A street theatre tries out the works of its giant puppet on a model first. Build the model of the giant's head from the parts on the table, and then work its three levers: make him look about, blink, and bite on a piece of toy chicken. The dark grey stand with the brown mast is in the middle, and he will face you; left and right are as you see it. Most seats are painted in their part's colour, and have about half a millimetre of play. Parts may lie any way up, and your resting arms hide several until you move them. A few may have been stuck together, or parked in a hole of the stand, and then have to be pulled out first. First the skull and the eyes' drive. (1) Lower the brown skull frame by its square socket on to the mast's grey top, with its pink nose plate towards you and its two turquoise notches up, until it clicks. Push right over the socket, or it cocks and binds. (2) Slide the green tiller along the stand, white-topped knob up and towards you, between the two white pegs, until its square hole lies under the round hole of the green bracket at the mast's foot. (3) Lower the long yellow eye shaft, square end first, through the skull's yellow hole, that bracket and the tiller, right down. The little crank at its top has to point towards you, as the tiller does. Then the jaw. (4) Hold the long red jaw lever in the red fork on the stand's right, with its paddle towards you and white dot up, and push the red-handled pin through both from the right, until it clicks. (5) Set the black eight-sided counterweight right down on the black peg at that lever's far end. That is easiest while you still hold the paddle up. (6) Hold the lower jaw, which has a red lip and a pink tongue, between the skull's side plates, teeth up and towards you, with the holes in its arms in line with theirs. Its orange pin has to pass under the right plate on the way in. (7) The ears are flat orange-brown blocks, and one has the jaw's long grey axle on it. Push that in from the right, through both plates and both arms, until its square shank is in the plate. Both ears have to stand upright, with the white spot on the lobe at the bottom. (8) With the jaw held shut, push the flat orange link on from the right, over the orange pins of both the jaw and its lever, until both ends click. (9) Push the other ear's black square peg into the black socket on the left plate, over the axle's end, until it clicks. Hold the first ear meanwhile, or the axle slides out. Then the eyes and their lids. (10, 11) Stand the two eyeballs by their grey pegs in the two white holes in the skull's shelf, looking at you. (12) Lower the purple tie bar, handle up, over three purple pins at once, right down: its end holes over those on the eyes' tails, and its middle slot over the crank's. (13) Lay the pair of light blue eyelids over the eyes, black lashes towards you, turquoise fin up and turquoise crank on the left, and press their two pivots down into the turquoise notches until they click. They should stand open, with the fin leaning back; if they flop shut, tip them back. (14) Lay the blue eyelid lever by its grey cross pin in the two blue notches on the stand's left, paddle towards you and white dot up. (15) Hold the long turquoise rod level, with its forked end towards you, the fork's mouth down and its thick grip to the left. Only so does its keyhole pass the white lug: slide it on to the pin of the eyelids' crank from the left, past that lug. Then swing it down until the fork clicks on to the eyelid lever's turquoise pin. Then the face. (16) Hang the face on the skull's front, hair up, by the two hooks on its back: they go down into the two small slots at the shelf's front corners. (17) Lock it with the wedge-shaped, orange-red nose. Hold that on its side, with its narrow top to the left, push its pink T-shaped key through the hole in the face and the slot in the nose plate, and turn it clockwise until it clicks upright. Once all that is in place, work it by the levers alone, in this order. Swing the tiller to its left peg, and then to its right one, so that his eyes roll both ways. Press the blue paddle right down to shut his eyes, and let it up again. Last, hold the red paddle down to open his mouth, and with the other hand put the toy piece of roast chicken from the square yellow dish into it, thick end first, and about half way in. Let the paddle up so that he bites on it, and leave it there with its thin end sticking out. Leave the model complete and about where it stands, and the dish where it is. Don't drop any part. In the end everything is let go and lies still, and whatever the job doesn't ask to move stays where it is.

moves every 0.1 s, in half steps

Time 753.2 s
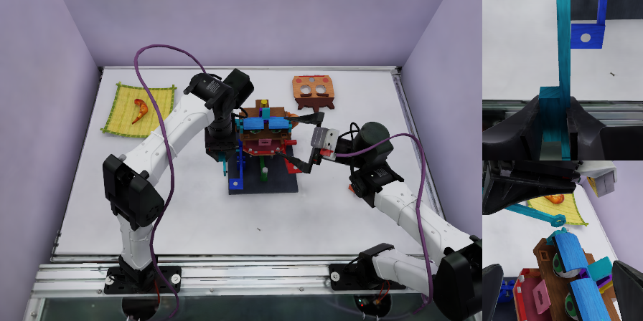C561 R521669363404496527525447581081 L485692362501599516600499504018

L511498507
L506500504
L506500504
L506500504
L506500504
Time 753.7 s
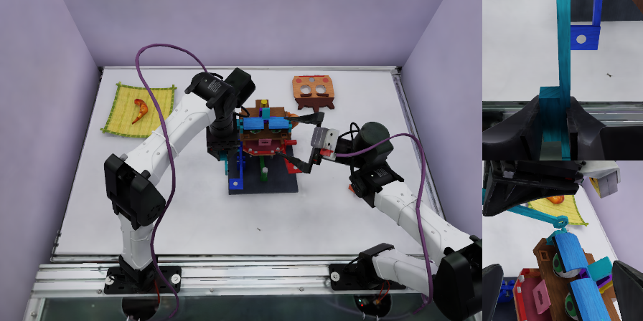C561 R521669363404496527525447581081 L486692363501599517600498504018

L503500503
hold
hold
hold
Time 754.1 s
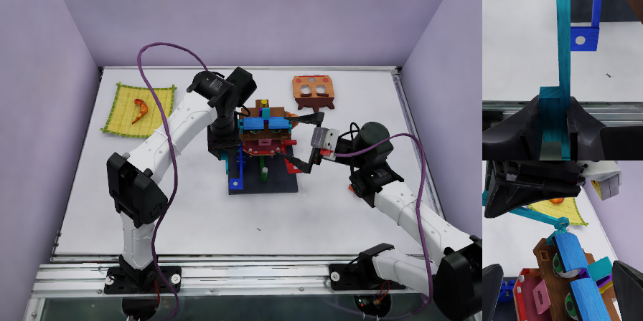C561 R521669363404496527525447581081 L486692363500599516600499504018

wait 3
L502502499
hold
L506502500
L509502501
L511502500
L515500499
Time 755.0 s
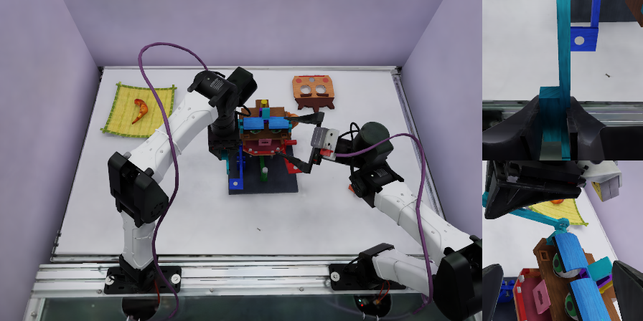C561 R521669363404496527525447581081 L487692363500599515600499504018

L515500499
L515498499
L514500497
L512500498
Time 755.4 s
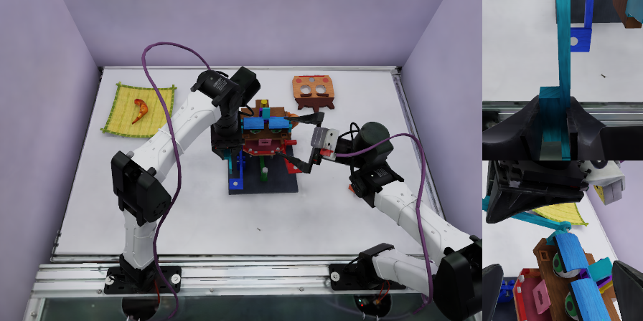C561 R521669363404496527525447581081 L489692363501599516600499504018

L514500497
L514500497
L515500499502502499490
L517502500
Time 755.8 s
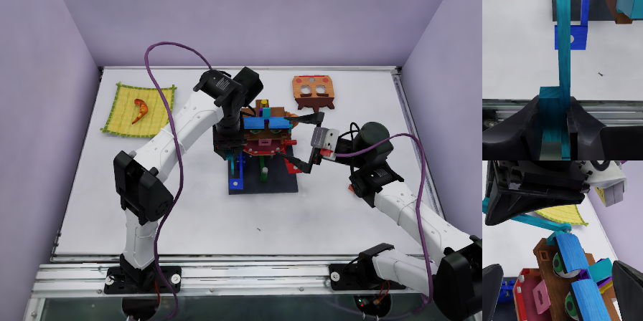C561 R521669363404496527525447581081 L490692363501599515600499504018

L513502502
L511502502
L507502502
L505502502
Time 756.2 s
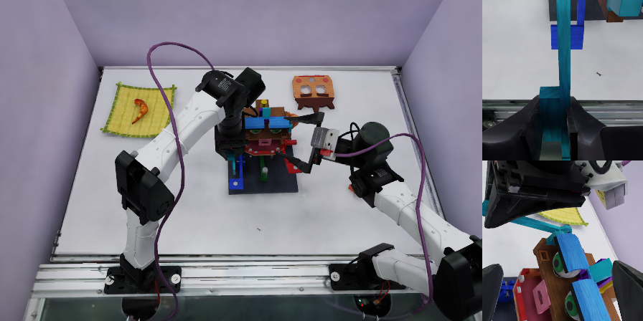C561 R521669363404496527525447581081 L491692363501599515600499504018

L505502502
L505502502
L505502502
L503502503
L501502504
hold
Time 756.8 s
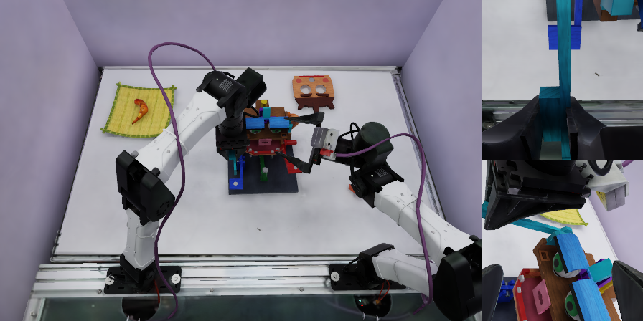C561 R521669363404496527525447581081 L492692363501599516600498503018

hold
hold
hold
hold
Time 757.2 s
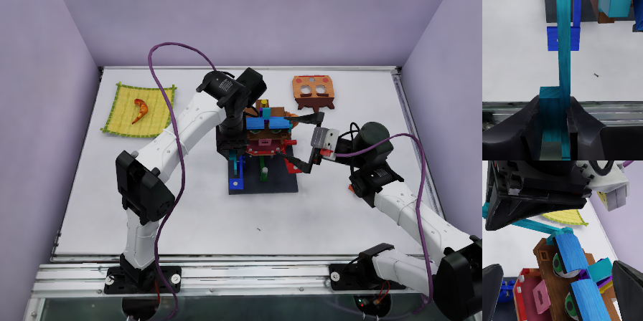C561 R521669363404496527525447581081 L492692363502599516600498503018

hold
hold
L501506510513498500490
L507512521526496497490
L507518521533496499490
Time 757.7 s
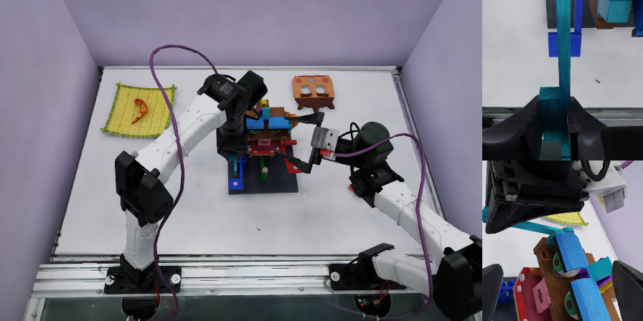C561 R521669363404496527525447581081 L492694363500598520600499503018

L507516521539496497490
L507512521538496495490
L506512521538498495490
L506510521538498495490
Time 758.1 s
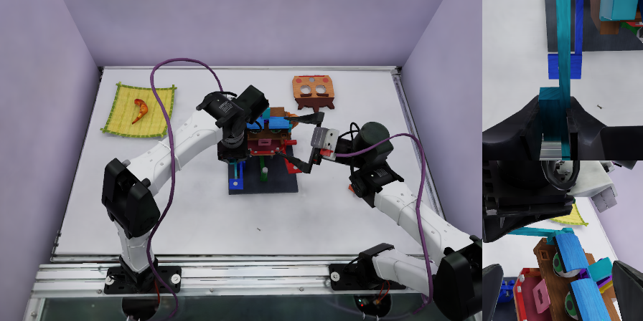C561 R521669363404496527525447581081 L492698364500594535600499503018

L506510523538498495490
L506508523538496495490
L506508523538496495490
L506506523538496495490
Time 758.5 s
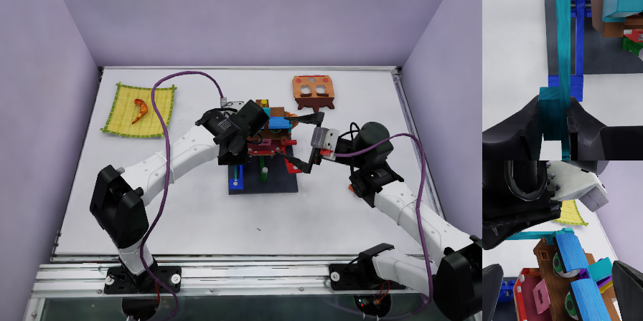C561 R521669363404496527525447581081 L492702365499587549600499503018

L504506524539498497490
L505504526537498497490
L503504526537498497490
L503502526537498497490
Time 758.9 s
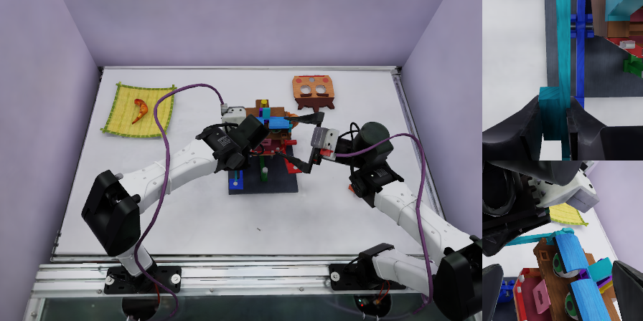C561 R521669363404496527525447581081 L492706367498579561600499504018

L503500526539500497490
L501500527540500498490
L501498527540502500490
L500496530539502501490
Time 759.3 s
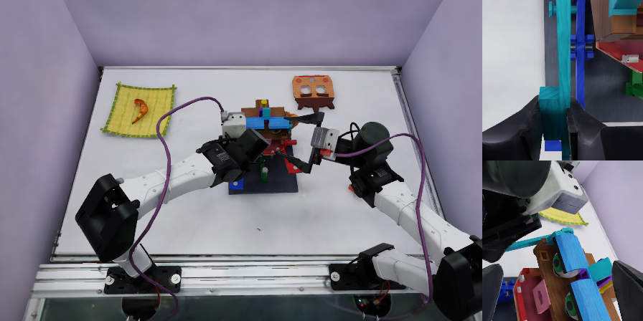C561 R521669363404497527525447581081 L492709370498569572600499504018

L500492530539502501490
L500490530538502499490
L502490529540502498490
L503488531540502498490
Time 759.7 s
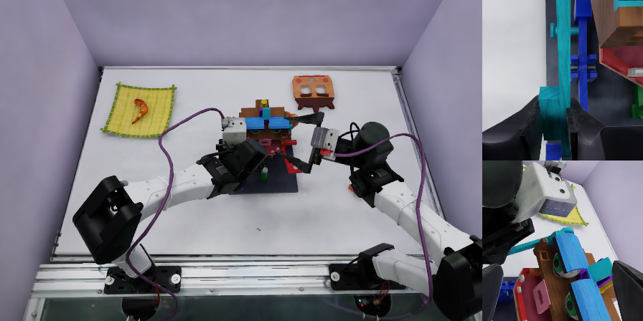C561 R521669363404497527525447581081 L492712372497558582600500503018

L503486531540502500490
L503482531540502498490
L503482531542500498490
L503478533542500498490
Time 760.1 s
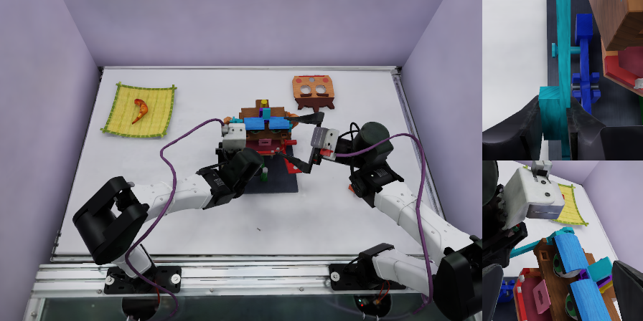C561 R521669363404497527525447581081 L491713376498545589600501502018

L503478533542500498490
L501480532542500498490
L503478531542500498490
L500482530542500498490
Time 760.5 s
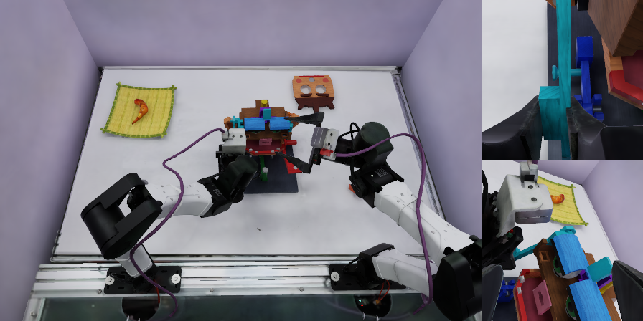C561 R521669363404497527525447581081 L491715379498532595600502501018

L497484527540500498490
L497484527538500499490
L497480527537500497490
L497474522530500496490
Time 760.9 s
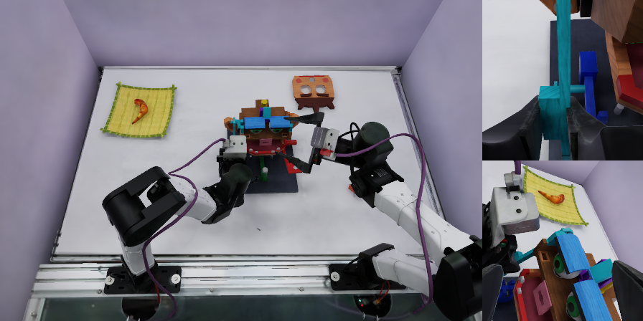C561 R521669363404497527525447581081 L491717382497518598600503502018

L497478516523502498490
L497482510517504500490
L495488510515502499490
L495492510515502499490
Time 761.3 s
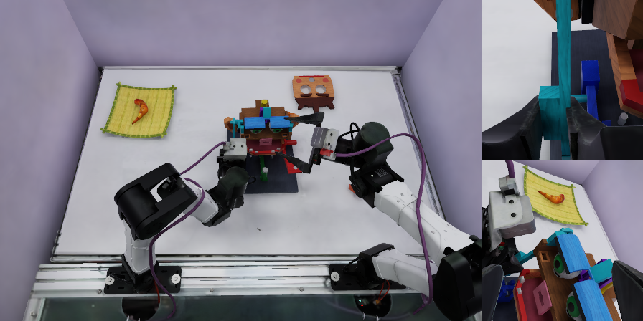C561 R521669363404497527525447581081 L491718384497511599600504503018

L496494508513502500490
L498494505509504501490
L496492501507504502490
L496492501
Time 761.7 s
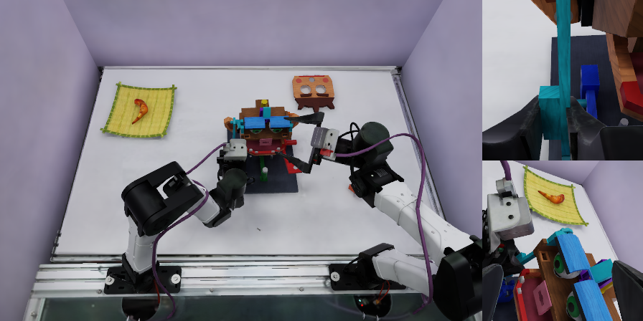C561 R521669363404497527525447581081 L491718385497508600600504503018

L498494501
L498492501
L498492501
L498494501
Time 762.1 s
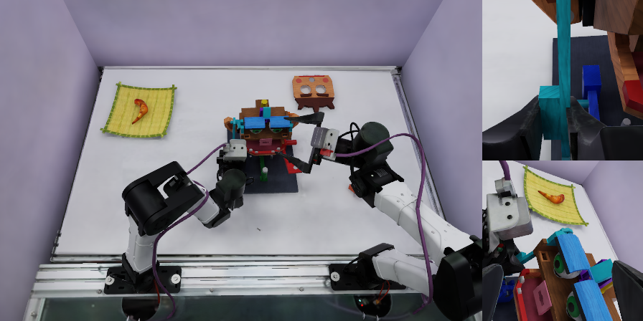C561 R521669363404497527525447581081 L490718385498507600600505502018

L500494500
L500494500
L502494499
L501494502
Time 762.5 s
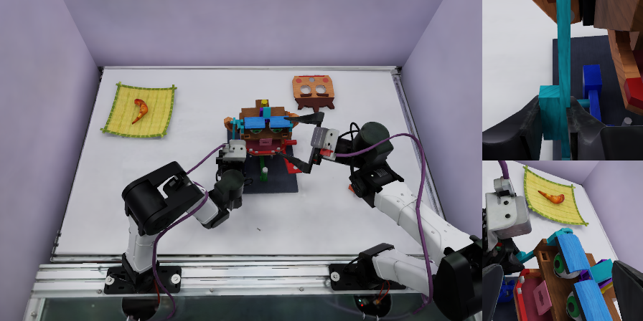C561 R521669363404497527525447581081 L490718385499506600600505501018

L501494502
L501494502
L501494502
L501496502
L501496502
L503496501
L502496499
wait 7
L499498503499498498518
L499498503499498498518
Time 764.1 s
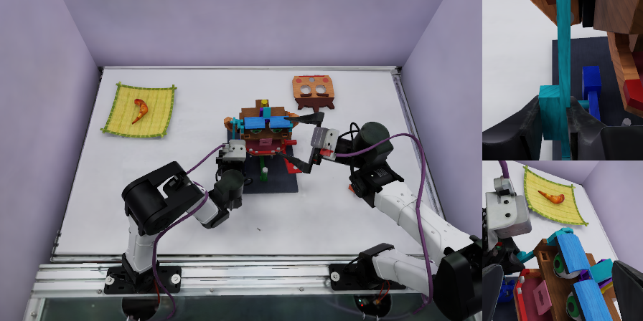C561 R521669363404497527525447581081 L490717385499506600600505501025

L500498500500500500517
hold
hold
hold
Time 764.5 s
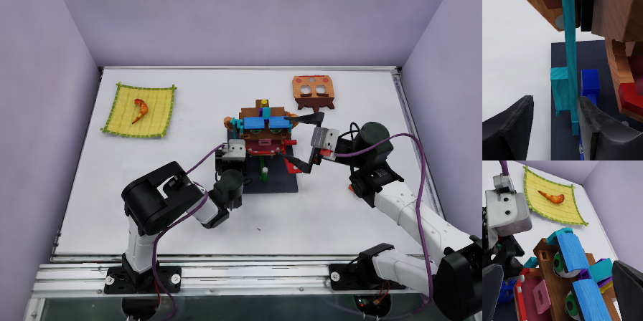C561 R521669363404497527525447581081 L490716385499505600600504501035

L498504501
L498506501
L500506500
L500506500
L500506500
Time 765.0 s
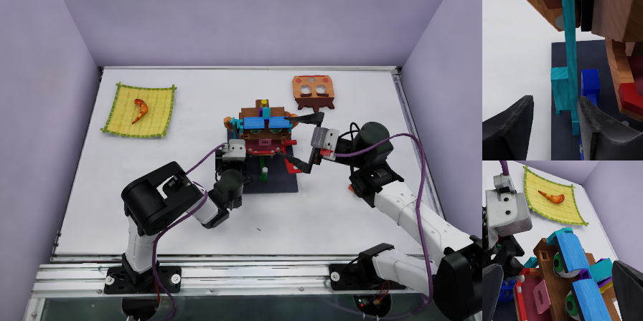C561 R521669363404497527525447581081 L490717385499505600600504501035

hold
hold
hold
hold
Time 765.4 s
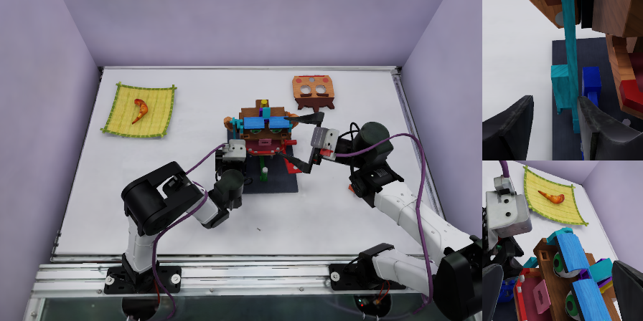C561 R521669363404497527525447581081 L490717385499506600600505501035

hold
L495500491498498501500
L489500483497496503500
L495490462496498501500
L498484448496500499500
L503490444
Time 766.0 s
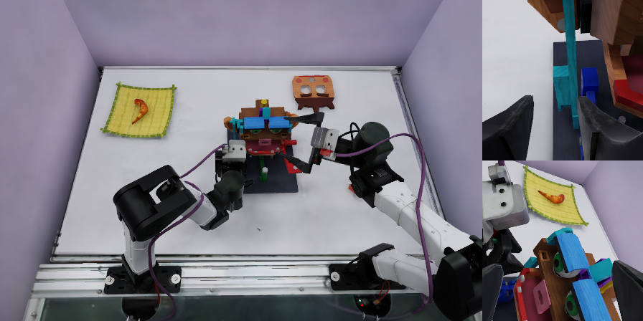C561 R521669363404497527525447581081 L490714382498506600600504502035

L505502449491506493500
L504518458487506488500
L499526467486504490500
L500532477484506485500
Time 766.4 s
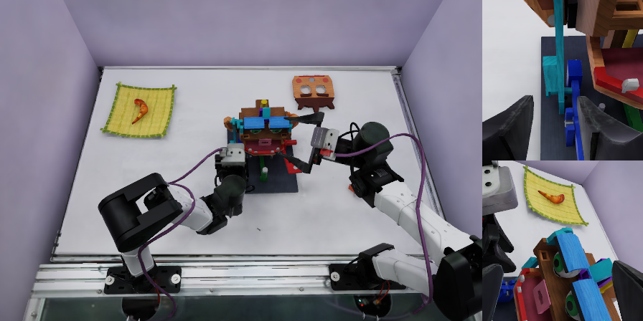C561 R521669363404497527525447581081 L492711377502508600600497498035

L499540485480506480500
L498548488477506476500
L500548487473506473500
L494548489474504475466
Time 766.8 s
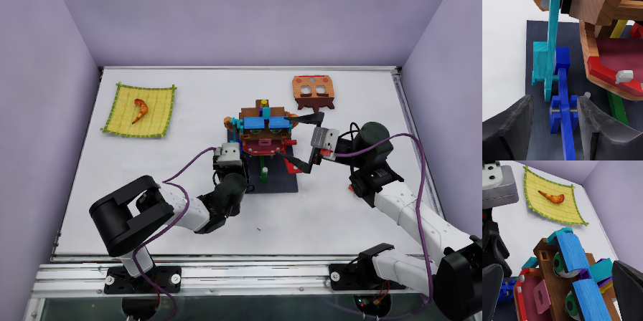C561 R521669363404497527525447581081 L494713375506515599599484497030

L492548490474502475466
L492546490474502475477
L492544488472502476500
L492538488475500477500
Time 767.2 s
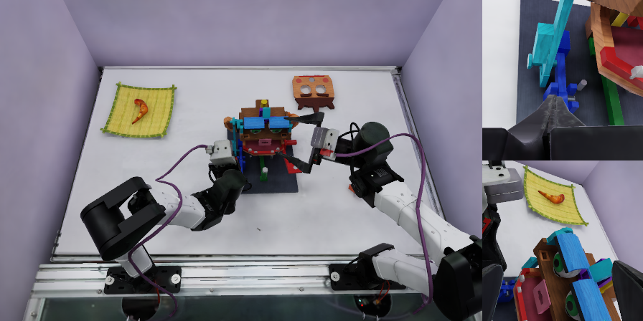C561 R521669363404497527525447581081 L493716375509524597596471499000

L492532488477498478500
L494528489485498486500
L495524493488500491500
L494518496492500496500
